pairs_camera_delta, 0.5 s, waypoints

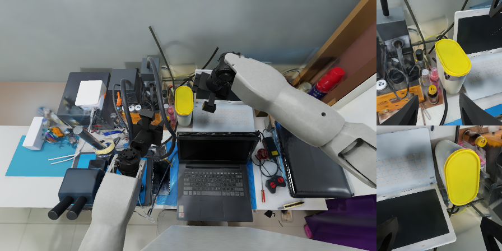R 71 -128 746, -22 22 95, -95 -26 -16, 89. L -118 -18 704, 26 -60 76, 96 27 -11, 45. Base. Head 0 64. Camera 916, 2 -43 -90

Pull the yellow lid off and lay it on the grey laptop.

R: position x=-86 y=+50 z=+94 rotation rx=-10.9 ry=+6.2 rz=-16.5 grip=-1 | L: position x=+0 y=+0 z=+0 rotation rx=+0.0 ry=+0.1 rz=+0.0 grip=-1 | base forward=+0 left=+0 turn_left=+0.0
